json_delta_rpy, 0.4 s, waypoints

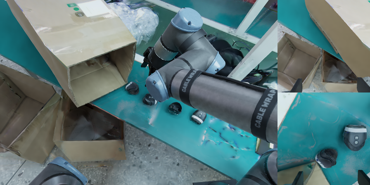R 480 -77 120, 4 31 -95, -99 -9 -7, 87. L 376 378 433, 49 2 -87, 0 -100 -3, 88. Camera 77 9 756, 46 -8 -88, -8 -100 4

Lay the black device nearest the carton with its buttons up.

{"right": {"position": {"x": 6.9, "y": 37.0, "z": -79.0}, "rotation": {"roll": 29.5, "pitch": 6.1, "yaw": -9.6}}}
